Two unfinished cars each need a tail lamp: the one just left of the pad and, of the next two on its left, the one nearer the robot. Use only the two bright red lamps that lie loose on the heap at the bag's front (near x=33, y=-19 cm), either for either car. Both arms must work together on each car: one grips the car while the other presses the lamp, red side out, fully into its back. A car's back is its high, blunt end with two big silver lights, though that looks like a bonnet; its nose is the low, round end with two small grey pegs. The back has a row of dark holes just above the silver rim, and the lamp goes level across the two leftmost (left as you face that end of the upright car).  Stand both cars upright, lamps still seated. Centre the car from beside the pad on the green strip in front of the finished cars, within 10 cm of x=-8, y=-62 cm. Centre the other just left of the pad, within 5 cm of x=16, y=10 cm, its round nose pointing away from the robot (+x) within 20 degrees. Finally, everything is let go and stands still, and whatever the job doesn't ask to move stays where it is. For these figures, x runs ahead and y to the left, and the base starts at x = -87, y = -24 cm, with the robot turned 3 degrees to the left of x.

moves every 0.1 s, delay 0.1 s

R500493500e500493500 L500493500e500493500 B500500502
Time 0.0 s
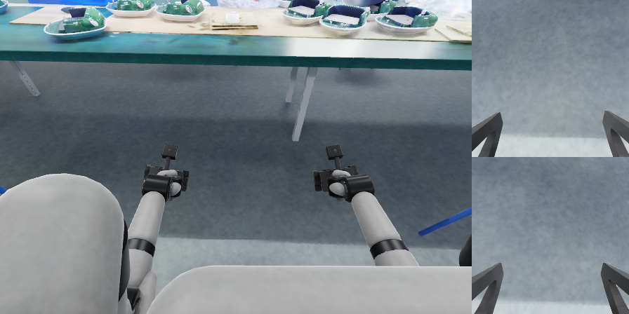C546 R579661382511568572598481503089e570604267 L438660382485568572597522500089e450604267

R502485500e500486500 L498485500e500486501
R501480500e500481500 L499480500e500480501
R501478500e500479500 L500478501e500478501
R501478500e500478500 L499478501e500478501
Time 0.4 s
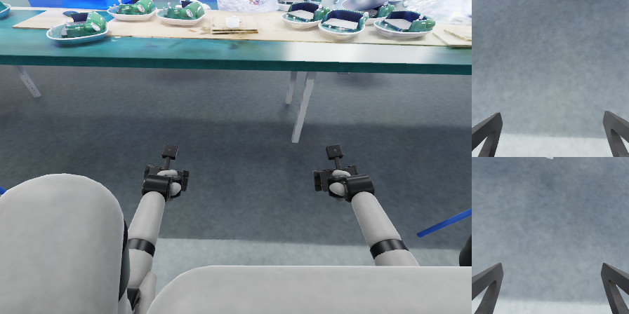C545 R584658382512568572598481502089e574602266 L442658383485568572597522499089e454601267

R501477500e500478500 L499478500e500478500
R501477500e500478500 L499478500e500478500
R501477501e500478500 L499477501e500478501
R500478500e500478500 L500478501e500478501
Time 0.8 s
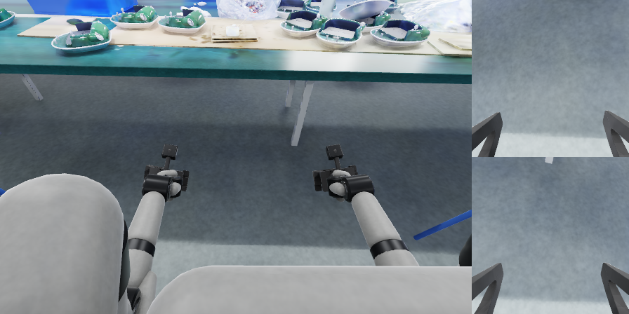C545 R582659381511568572598481503089e574603266 L441659380484568572597522500089e454602265

R500478500e500478500 L500478501e500478501
R501478500e500478500 L499478500e500478500
R500478500e500478500 L499478500e500478500
R501478500e500478500 L499478500e500478500
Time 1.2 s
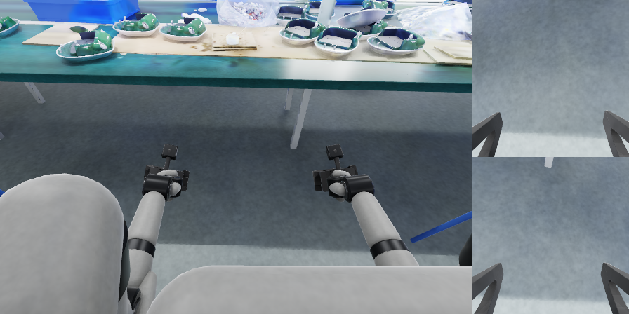C546 R586661383511568572598481503089e577605268 L444661383485568572597522500089e457605267

R501478500e500479500 L499477501e500478501
R501478500e500479500 L499477501e500478501
R500478500e500478500 L499478500e500478500
R500478500e500478500 L500478500e500478500
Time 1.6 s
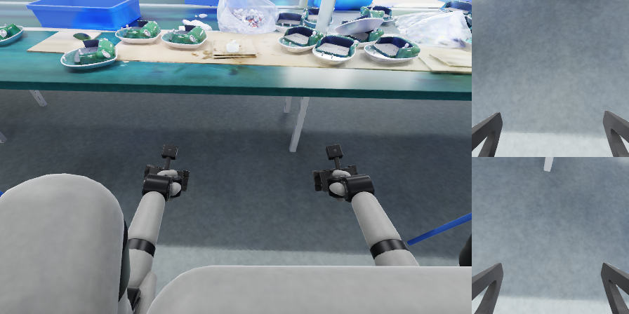C545 R584658384511568572598481503089e575602268 L442658382484568572597522500089e456602267

R501478500e500478500 L500478500e500478501
R501478500e500478500 L499478500e500478501
R501478500e500478500 L499478500e500478501
R500478500e500479500 L499478500e500478501
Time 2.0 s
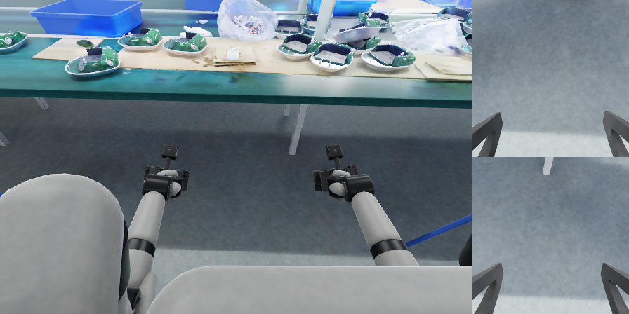C545 R584660381511568572598481503089e576604265 L443660380484568572597522500089e456604265

R500478500e500479500 L499478500e499478501
R500478500e500479500 L499478501e500478501
R500478500e500478500 L498477501e500478501
R500478500e500478500 L499478500e500478500
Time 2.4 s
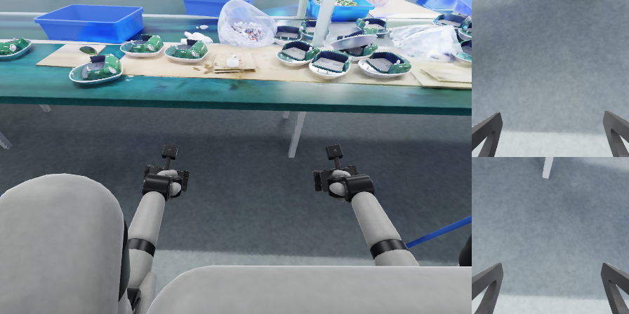C546 R584660381512568572598481502089e574603266 L442659382485568572597522499089e455603267

R500478500e500478500 L500478500e500478500
R500478500e500478500 L499478500e499478501
R500478500e500478500 L499478500e499478501
R500478500e500478500 L498478500e500478501
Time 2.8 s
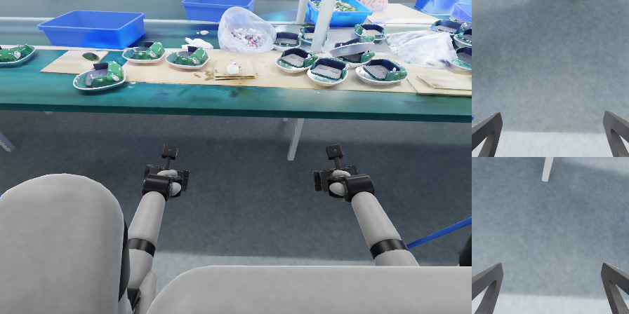C546 R584663384511568572598481503089e575607269 L442663384485568572597522500089e455606269

R500478500e500478500 L498478501e500478501
R500478500e500478500 L499478500e500478501
R500478500e500478500 L499478500e500478500
R501478500e500478500 L499477501e500478501
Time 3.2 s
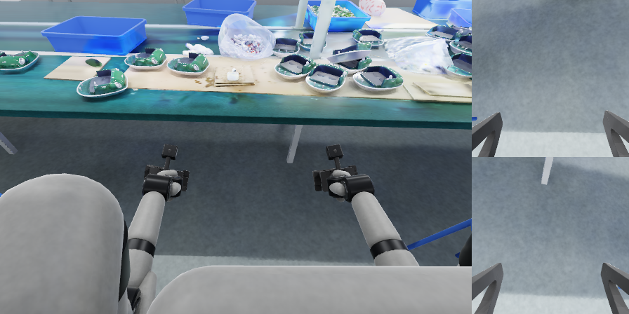C546 R581658382512568572598481502089e570602267 L439658383485568572597522498089e451601268

R500478500e500478500 L499478501e500478501
R500478500e500478500 L500478501e499478500
R500478500e500478500 L500478500e499478500
R500478500e500478500 L498478499e499478500
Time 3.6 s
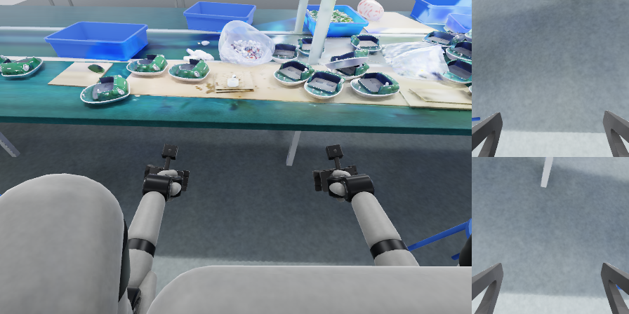C546 R585658382512569572598481502089e575602266 L443658383485568572597522499089e455601267

R500478500e500478500 L498478500e500478500
R500478500e500478500 L498478500e500478501
R500478500e500478500 L499478500e499478501
R500478500e500478500 L499478501e499478501
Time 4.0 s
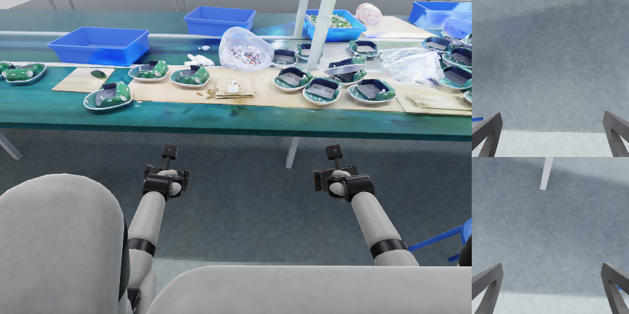C546 R582662379511569572598481503089e574606264 L441662378484568572597522500089e454606263

R500478500e500479500 L498478500e499478501
R501478500e500478500 L498478500e500478500
R501478501e500478500 L498478500e500478500
R500478500e500478500 L499477500e499478500
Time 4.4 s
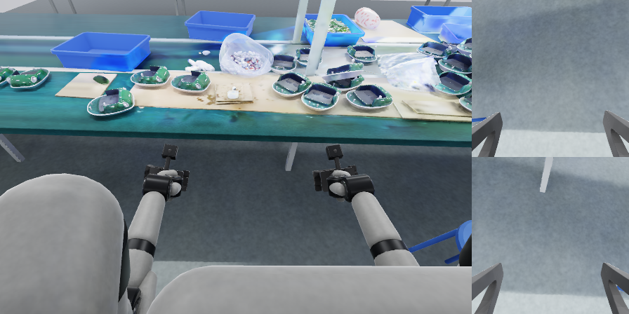C546 R580657378512569572598481502089e570601263 L438657379485568572597522499089e450601264

R500478500e500478500 L499477500e499478501
R500478500e500478500 L498478500e499478501
R500478500e500478500 L498478501e500478501
R501478500e500478500 L498478500e500478501
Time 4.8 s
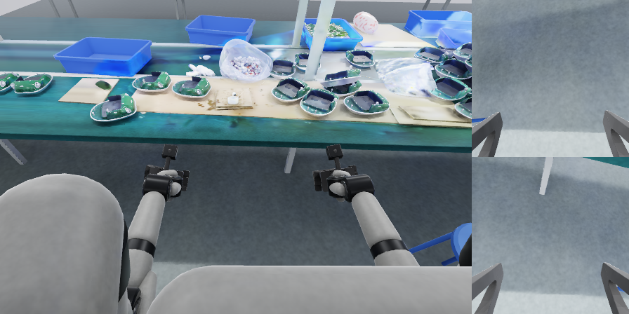C546 R584659379511569572598481503089e575603263 L442659379485568572597522499089e455602263

R501478500e500478500 L499478500e499478500
R500478500e500478500 L499477501e499478501
R500479500e500479500 L498477501e499478501
R500479500e500478500 L498478500e500478500
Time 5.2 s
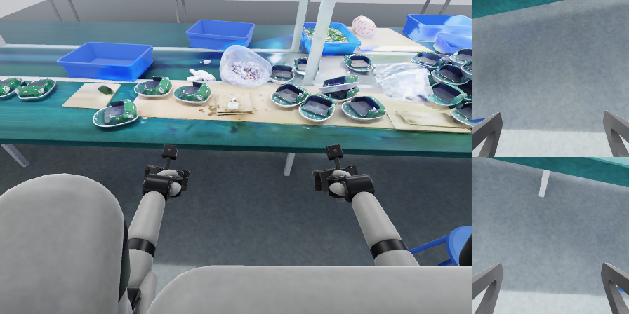C546 R585654382511569572598481503089e576598266 L443654381485568572597522500089e456598266

R500478500e500478500 L498478500e500478500
R500478500e500478500 L499477500e499478500
R500483500e500483500 L499482501e499482501
R500490500e500490500 L498489500e499489501
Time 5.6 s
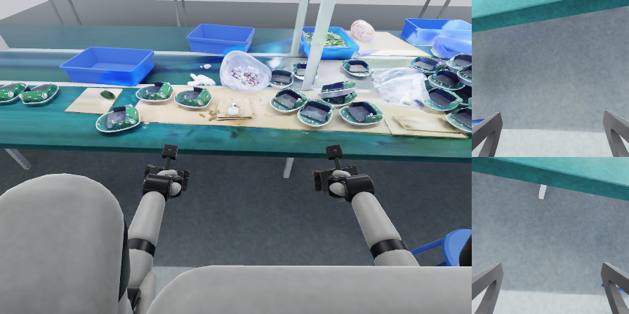C546 R583659380512568572598481502089e574604265 L442659381485568572597522499089e454603266

R500496500e499495500 L499495500e500495500
Re498496500 L498498500e500496501
Re499497500 L498498500e500496501
Re499497500 L498498500e500496501
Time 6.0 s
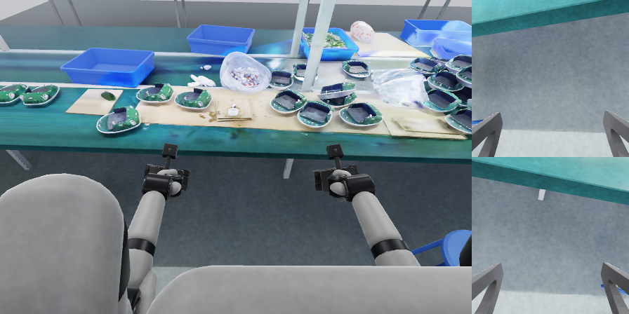C546 R591662375513568572598481501089e581606259 L449661377486568572597522498089e459606261

L498499500
L498499500
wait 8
R498497499498495499500 L504495493497505502500
R495495497497490499500 L509492487495511504500
R493493495495482498500 L513489482493517505493
R492490494493477497500 L513492476491519506493
R492487493491472496500 L512490474490520508492
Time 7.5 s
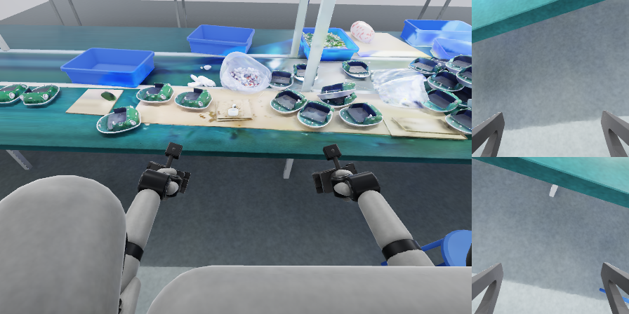C546 R587661373501573569596480520089e587603259 L453658372494573568594527480084e451604258

R492486492490469495500 L513488474490520508500
R493484492491468495500 L514487474490521508493
R493484493491468494500 L512485476491521508500
R493483494491468494500 L511485477491521509494
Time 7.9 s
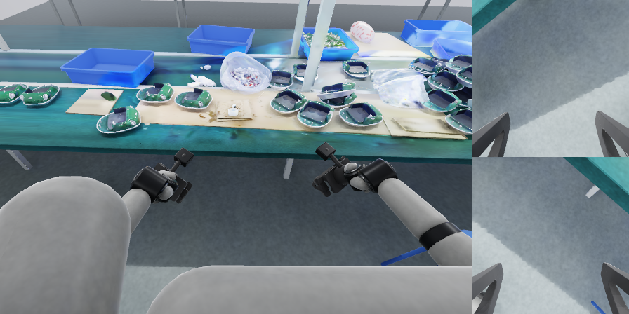C546 R581657369477582552577483561089e602591262 L459654361505582557581530450074e437595255

R493483494491468495500 L511485476491521509500
R495483493491468495500 L512484476491521508493
R494484493491468495500 L511483477491521508495
R492483494492469495500 L511483478491521508493
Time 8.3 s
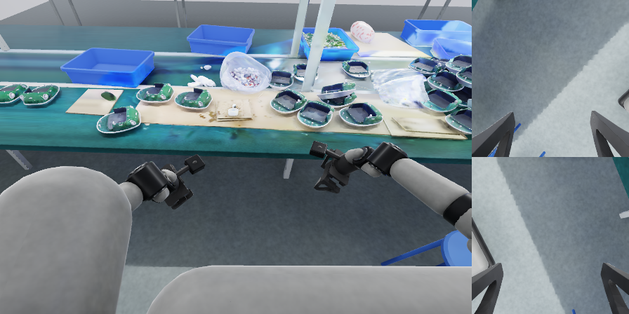C546 R575651364462590522534492594089e609577270 L466648349511591541554529421064e425579258

R491484493493469495500 L512483479491521508500
R488484493496468494494 L512482479492521508493
R485484492498467494494 L514481480492521508500
R485484491501467494488 L514481480492521508493
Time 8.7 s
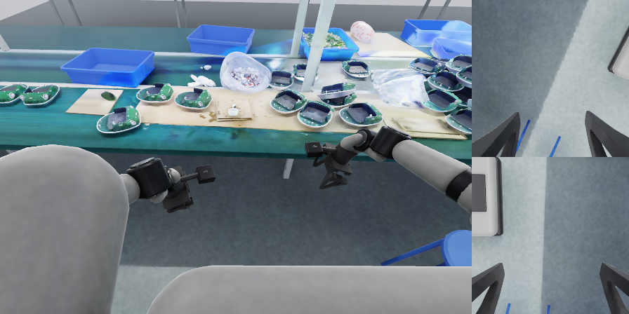C546 R571647361464593501495497600085e608571276 L470644339510596526529522407056e420567262

R487485492503467494491 L515481480492521507500
R488486491504467494487 L515481480492521506493
R487486491505467493491 L515482479491521507500e502469511
R487486491505467493487 L515483480491521507494e504471512
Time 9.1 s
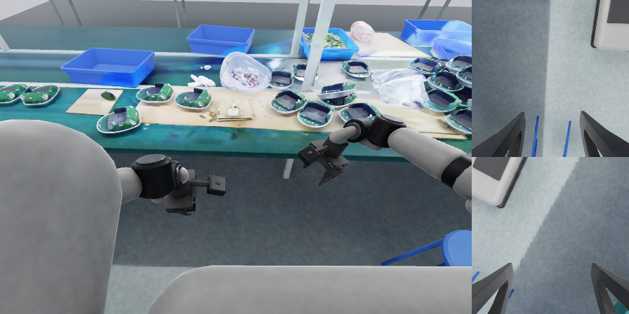C546 R565640357475596490444495583066e606567280 L477638327505600508495508400045e420555266

R487485491505467493491 L513482484492520507500
R488485492505467493487 L512484489495517506495
R488486492505467493491e491481514 L513488486494515504500
R489487493504470494487e491480514 L510493491496509502500
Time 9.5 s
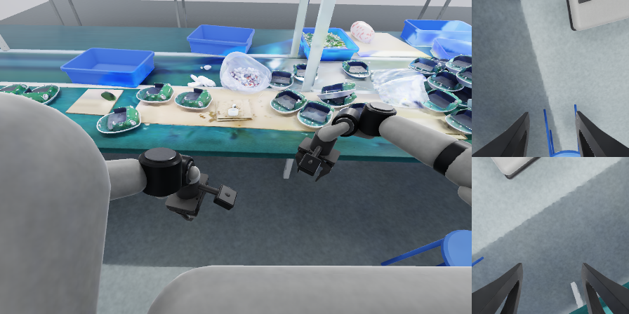C546 R560636353487598487415496553050e604564283 L479633321496600498474497404040e421547269

R490485496505473495491 L507495499500504500500
R493487500505480496494 L504498500e502492504
R495493498503485496500 L503499499e503491504
R497497498501492498500e496490505 L502499502
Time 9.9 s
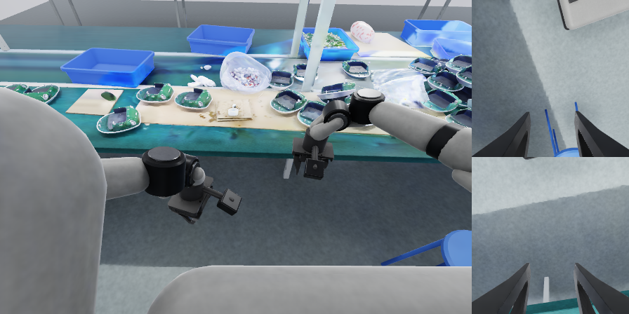C546 R556632351497599490402499522039e601559287 L481632319495600496469495405039e421545270

R499498500500497499500e498491503 L502498504
R502496503 L503500500
R502497503
R501497502
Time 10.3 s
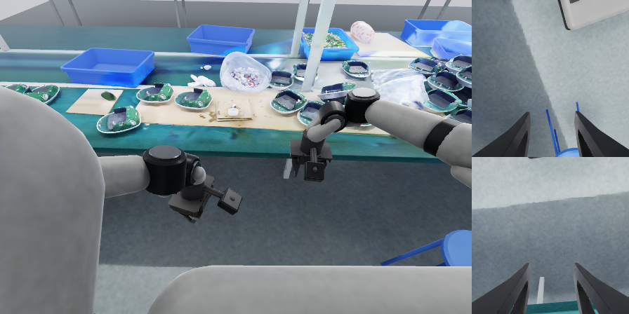C546 R555632350499599490401501517039e601557288 L482632320496600497468495405039e422545270

R501497502
R501497502
R500498502
R500499501
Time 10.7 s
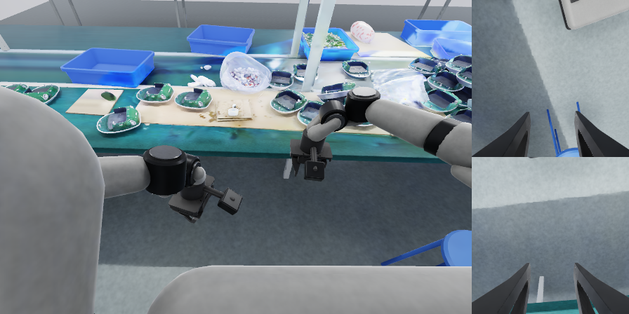C546 R555632350499600490401500517039e601557289 L482632320495600497468496405039e422545271

hold
B505500501
B510500501
B515500501
B518501501
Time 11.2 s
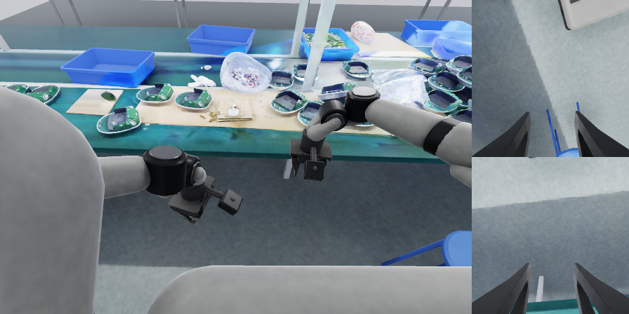C546 R555632351499600490401500517039e600557289 L482632320495600497468496405039e422545271

B519501502
B519501502
B519501502
B519501501
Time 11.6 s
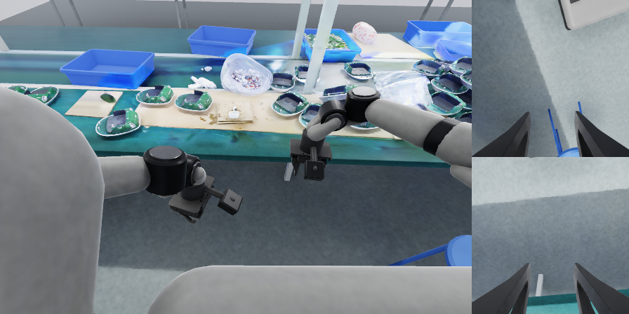C546 R546629352499600490401501515039e593554291 L473630320495600497469496405039e414542270

B519502501
B519502502
B519502502
B519502502
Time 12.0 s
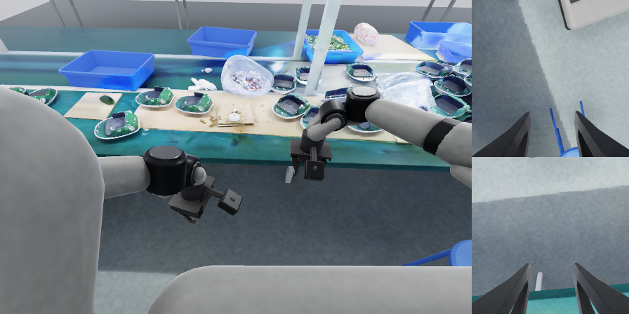C546 R548629357499600490401501515039e595555296 L476630325496600497470496405039e417542275

B519502501
B519502501
B519502501
B519502502
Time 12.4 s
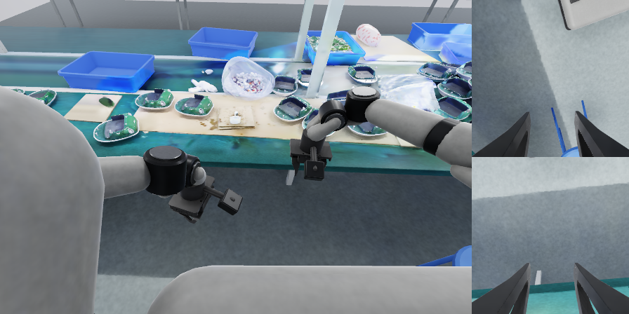C546 R547632356499600490401501515039e594557295 L475632324496600497470496405039e416545274

B519502502
B519502502
B519502501
B519502501
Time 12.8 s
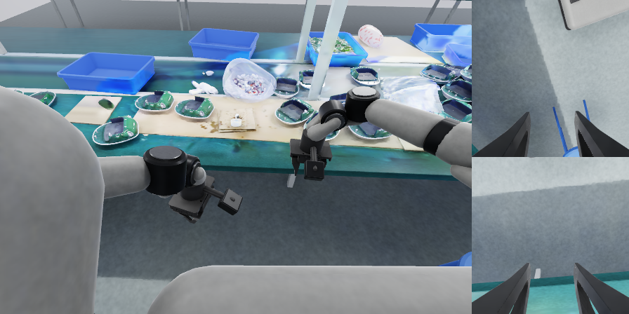C545 R546634358499600490401501515039e593559297 L474634326496600497470496405039e415547276

B519502502
B519502502
B519502502
B519502501
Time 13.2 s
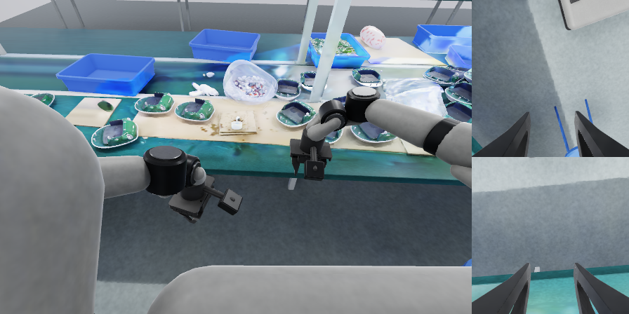C545 R546626361499600490401501516039e592552299 L473627330495600497468496405039e413539280

B519502501
B519502502
B519502502
B519502501
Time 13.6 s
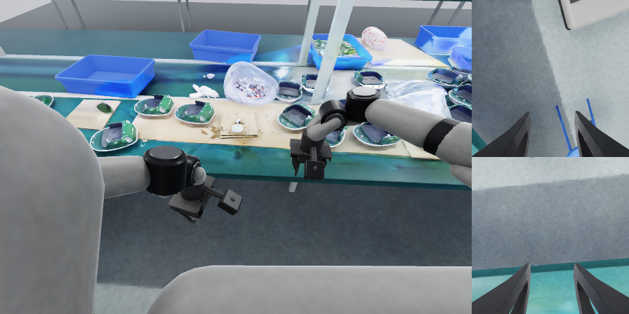C546 R553631357499600490401501515039e600557296 L480632326495600497469496405039e421544276

B519502501
B519502501
B519502502
B519502502
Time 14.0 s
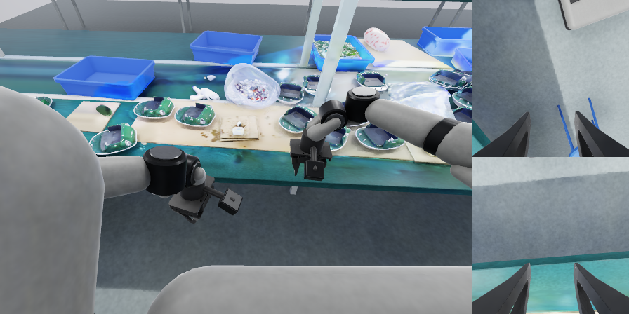C546 R549632355499600490401501516039e595557293 L476632323495600497469496405039e416545274

B519502502
B519502501
B519502501
B519502502
